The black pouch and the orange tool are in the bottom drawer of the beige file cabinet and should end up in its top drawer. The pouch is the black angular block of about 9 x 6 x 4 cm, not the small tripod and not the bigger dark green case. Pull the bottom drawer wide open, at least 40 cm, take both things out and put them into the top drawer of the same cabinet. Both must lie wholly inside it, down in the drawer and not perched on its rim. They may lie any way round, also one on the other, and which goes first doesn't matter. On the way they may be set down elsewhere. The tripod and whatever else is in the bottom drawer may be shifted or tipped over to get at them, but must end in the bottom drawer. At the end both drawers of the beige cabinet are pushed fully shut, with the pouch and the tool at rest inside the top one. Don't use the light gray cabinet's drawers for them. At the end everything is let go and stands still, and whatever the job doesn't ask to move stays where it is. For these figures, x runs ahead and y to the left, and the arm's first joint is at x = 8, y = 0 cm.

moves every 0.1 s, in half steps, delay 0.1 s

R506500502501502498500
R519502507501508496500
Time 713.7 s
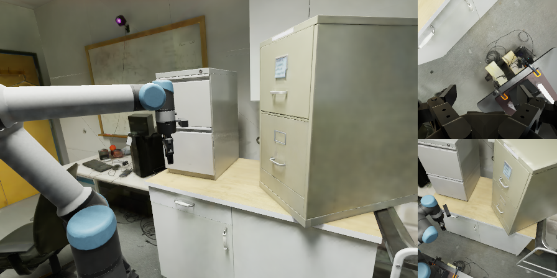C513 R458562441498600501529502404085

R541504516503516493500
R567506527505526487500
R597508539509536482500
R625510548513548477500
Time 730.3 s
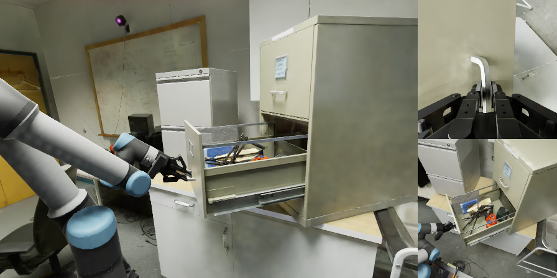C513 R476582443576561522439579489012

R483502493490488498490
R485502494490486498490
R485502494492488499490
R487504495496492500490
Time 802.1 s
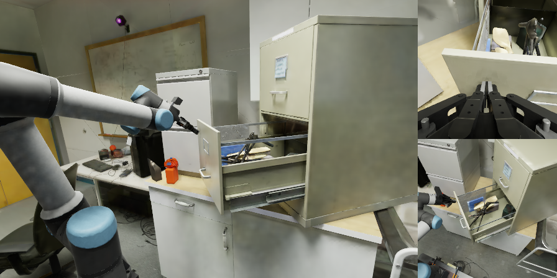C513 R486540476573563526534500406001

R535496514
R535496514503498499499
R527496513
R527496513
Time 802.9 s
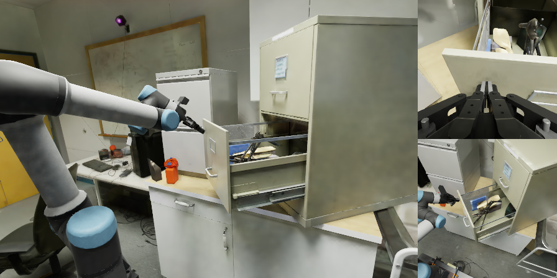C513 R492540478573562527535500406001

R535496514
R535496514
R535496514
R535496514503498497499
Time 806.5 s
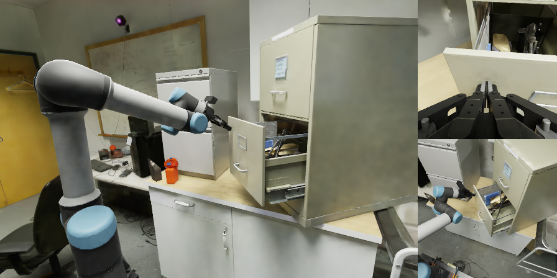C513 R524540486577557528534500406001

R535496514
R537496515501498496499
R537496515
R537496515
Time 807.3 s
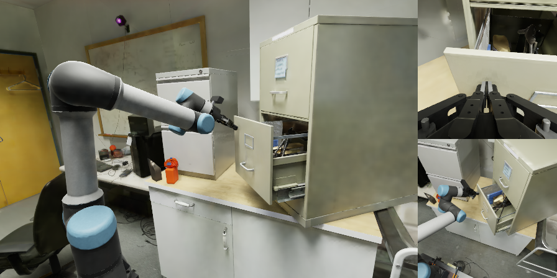C513 R532541488578556528534500406001

R530494512
R532494513
R533494513
R535494514
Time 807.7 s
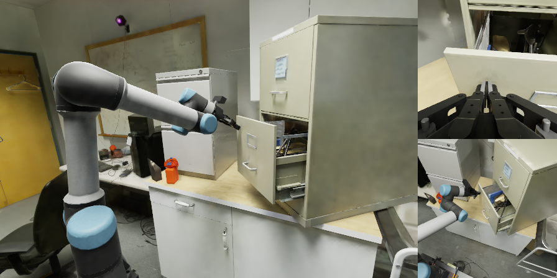C513 R535541489578556528534500406001

R535494514501498496499
R538496513
R538496513
R538496513
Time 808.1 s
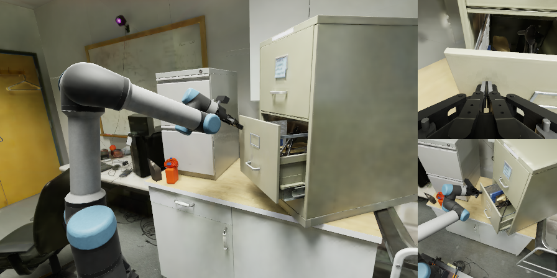C513 R539540490578555529534500406001

R538496513
R538496513501500496499
R530496512
R530496512
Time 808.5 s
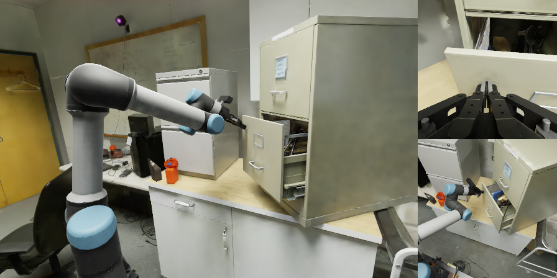C513 R543540491579555529534500406001

R530496512
R532496513
R534496512501498496499
R536496512
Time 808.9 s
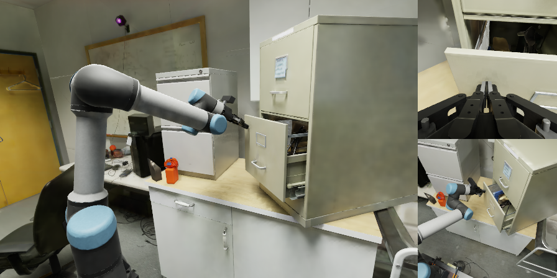C513 R546540492579554529534500406001

R536496512
R536496512
R536494512
R538494513503500497499
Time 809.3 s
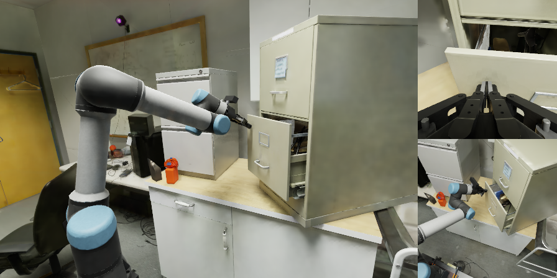C513 R550540493579554529535500406001

R538494513
R538496513
R530496512
R530496512
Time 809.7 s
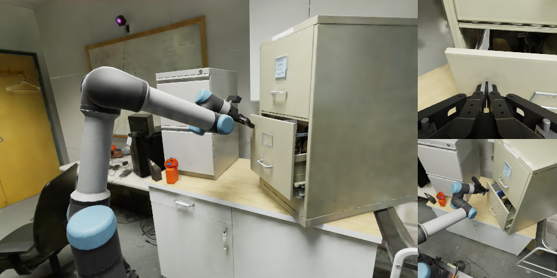C513 R554540494580553529534500406001

R530496512501500496499
R532496513
R534496512
R536496512
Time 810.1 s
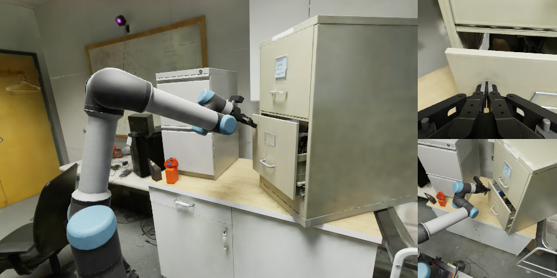C513 R557540495580552529534500406001

R536496512501498496499
R536496512
R536496512
R536496512
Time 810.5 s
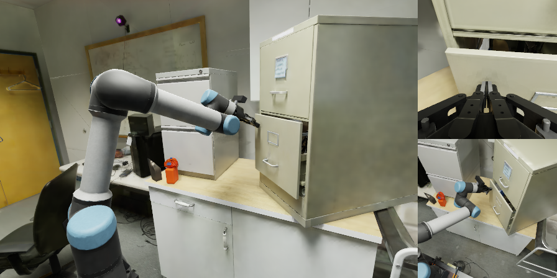C513 R560540496580552529534500406001

R534496512
R532496513501500496499
R528496511
R524496510
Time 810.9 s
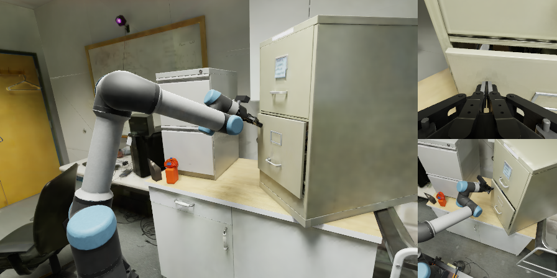C513 R564540497581551530534500406001

R519496507
R517496507
R515496506
R513496505
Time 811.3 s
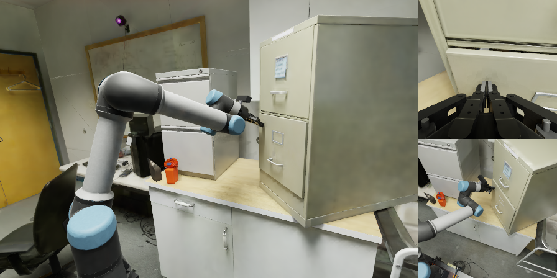C513 R566540497581551529534500406001

R510496506
R510496506
R509496506
R509498506
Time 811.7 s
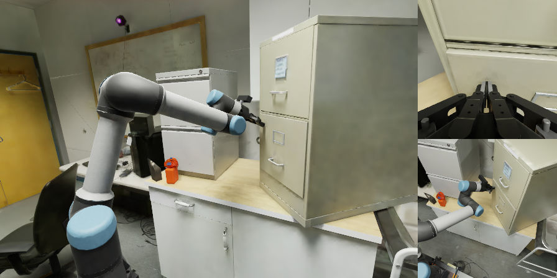C513 R567540497581551529534500406001

R509498504
R509498504
R509498504
R509498504
R509498504
R509498504
R509498504
R509498504
R509498504
R509498504
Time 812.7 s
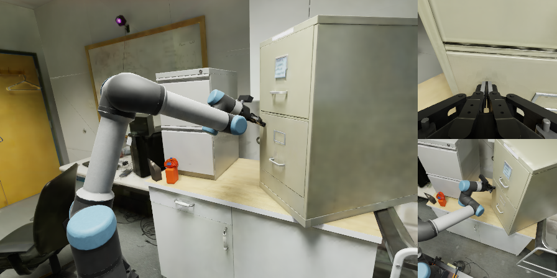C513 R568540498581550530534500406001

R509498504
R509498504
R509498504
R509498504
R509498504
R509498504
R500500500
hold
R498500499
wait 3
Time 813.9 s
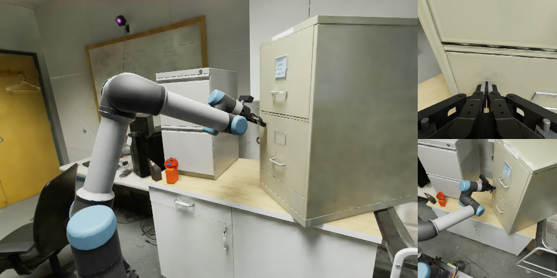C513 R568540498581550530534500406001

hold
R488482491506502502499
R476468484513506505499
R471452471525512508499
R468442461536516512499
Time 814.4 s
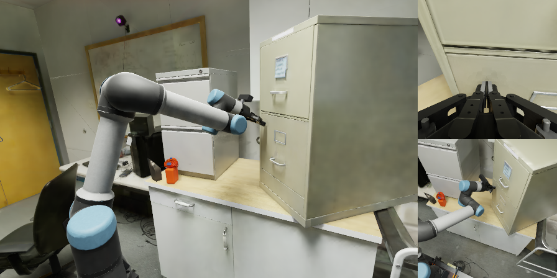C513 R567539497581550530533502406001

R471436454544520513499
R473432448552524516499
R478432448555526518499
R480434447557526519499
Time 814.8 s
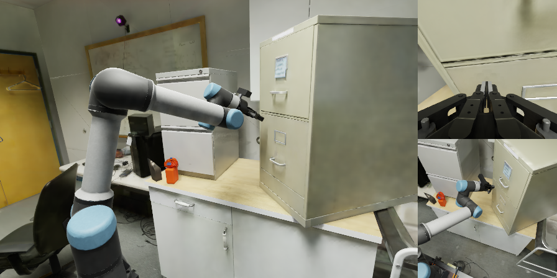C513 R564531492581549532525520405001

R482436448557526519514
R484438448558526517507
R487438447560526517512
R487438447560526517512
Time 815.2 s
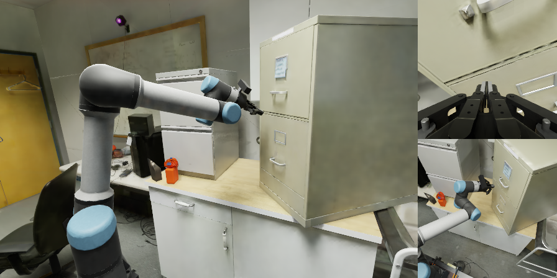C513 R562523485581547535513544411006

R487438447560526517509
R489438448560526517510
R489440448559526519513
R489440448559526519512
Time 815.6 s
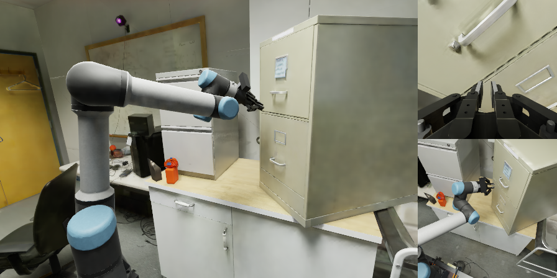C513 R560515479582543537500565424015

R489440448559526519513
R487440447559526519511
R487440445560526517510
R487440445560526517509
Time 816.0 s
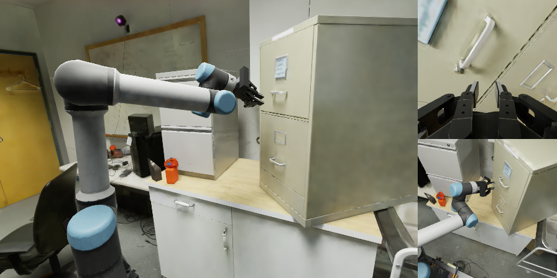C513 R559507472583540538487581443027

R486438445558526517500
R486438445558526517500
R484442448553524517500
R484448453550522516500
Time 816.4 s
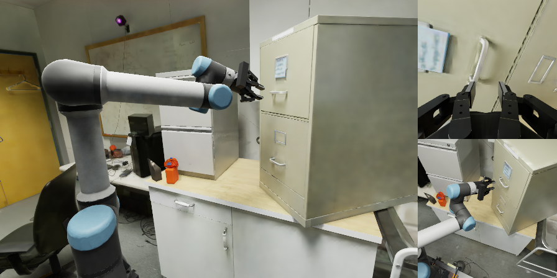C513 R557500466585536539476591467034

R487462467536516512500
R491476479523510507500
R496488490513504505500
R498496495506502502500
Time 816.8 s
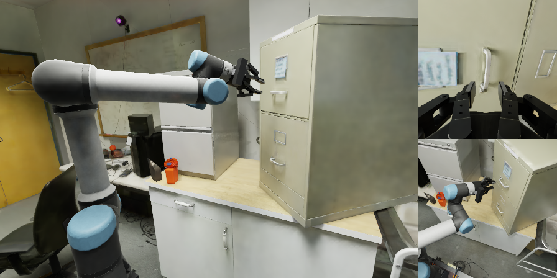C513 R556494461586534538470594484034

hold
hold
hold
hold
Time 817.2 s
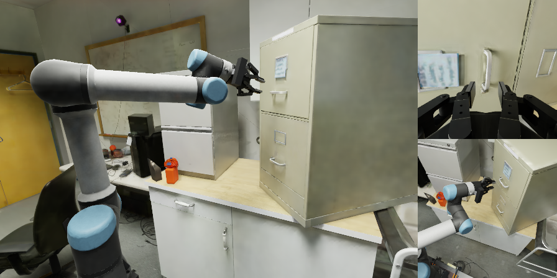C513 R556494460586534538469594486034

R537514515
R602542541
R636558554
R621552548
R587538537
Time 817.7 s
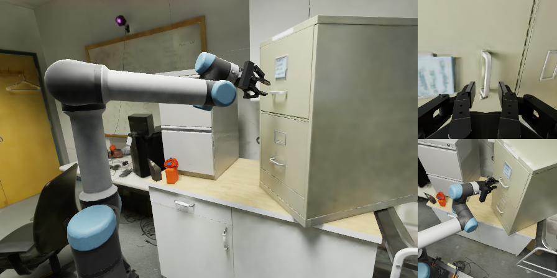C513 R564498463586534538468594486034

R549522522
R525510514
R510504508
hold
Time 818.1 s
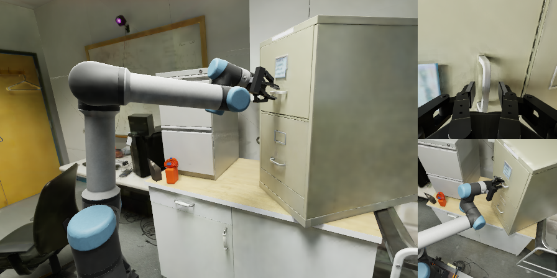C513 R573502467586534538469594486034

R494496500
R491494496
R491494496
R491496496
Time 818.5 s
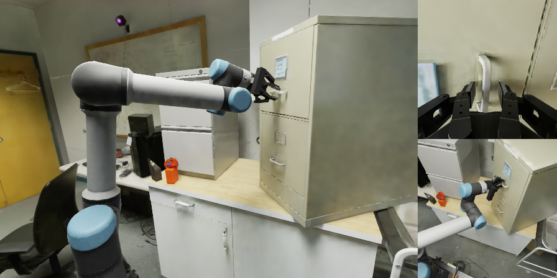C513 R574502468586534538469594486034

R493498497
R496500499
hold
hold
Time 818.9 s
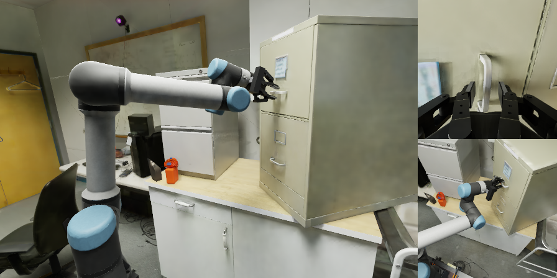C513 R573501467586534538469594486034

hold
R503500499500500500487
R503500499500500500487
R503500499500500500483
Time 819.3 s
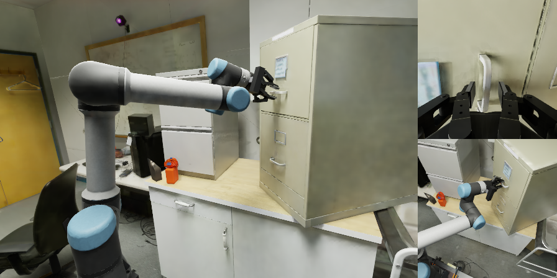C513 R573501467586534538469594486034

R503500499500500500483
R503500499500500500493
hold
hold
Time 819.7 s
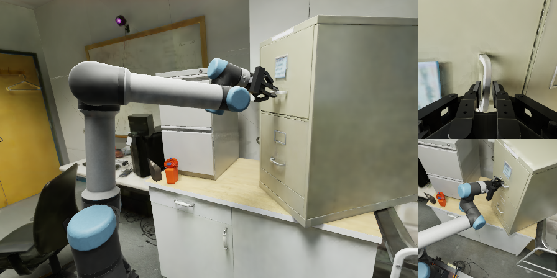C513 R573501467586534538469594486017

hold
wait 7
R499500502500500500491
R499500502500500500491
R499500502500500500483
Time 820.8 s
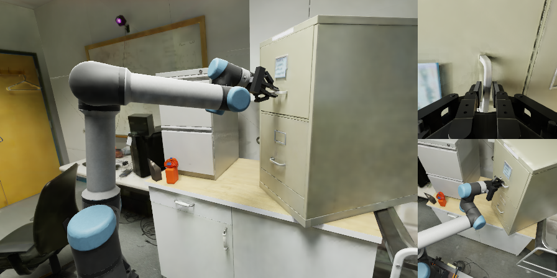C513 R573501467586534538469594486017

R499500502500500500483
R494502498500500500488
R492502499500500500488
R494502498500500500488
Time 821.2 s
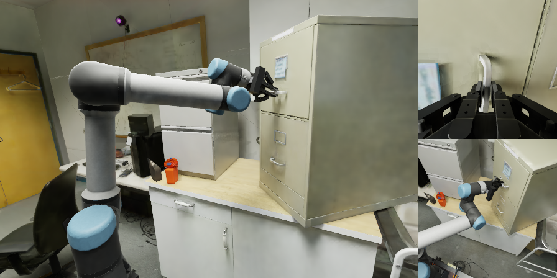C513 R573501467586534538469594486012

R494502498
R494502498
R494502498
R494502498
R496502499
R484502496
R473502493
R461502491
R455502488
R451502487
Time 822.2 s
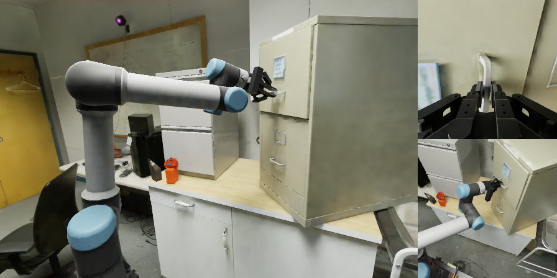C513 R570501466586534538469594486012

R449502486
R448502485
R453502488
R453502488
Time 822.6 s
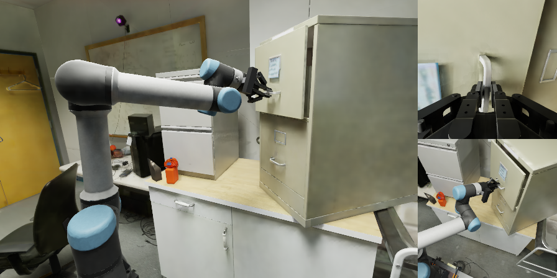C513 R565501465586534539469594486012

R453502488
R451502487
R449502486
R449502486
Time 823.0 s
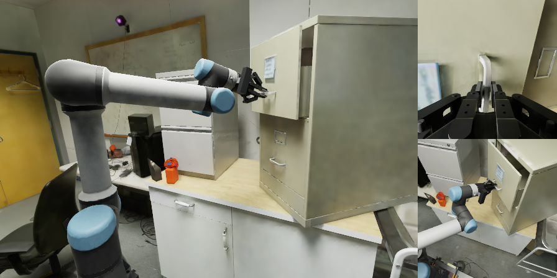C513 R560501464586534539469594486012

R448502485
R448502485
R453502488
R453502488
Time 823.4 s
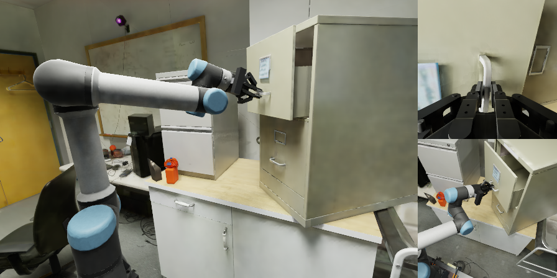C513 R554501462586534539469594486012

R453502488
R451502487
R449502486
R448502485
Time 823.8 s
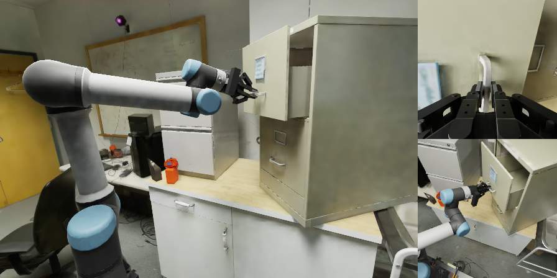C513 R549501461586534539469594486012

R448502485
R448502485
R455502488
R453502488
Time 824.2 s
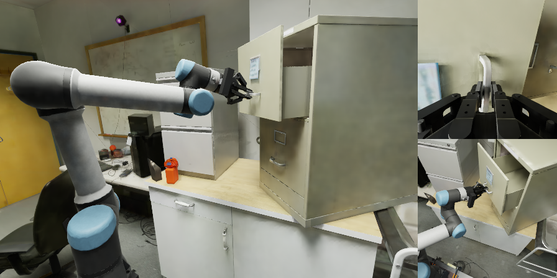C513 R543501460586534539469594486012

R453502488
R451502487500498500490
R449502486501496498490
R448502485
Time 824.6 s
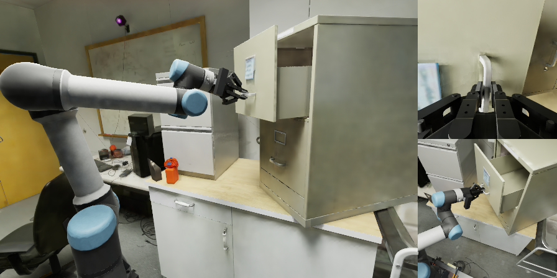C513 R538501458586534539469594486012

R448502485
R448502485
R455502488
R455502488
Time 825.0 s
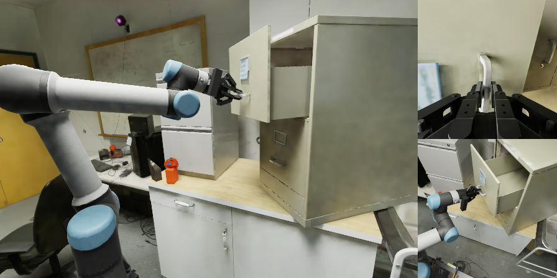C513 R533501457585533540470594486012

R453502488
R451502487
R449502486
R448502485
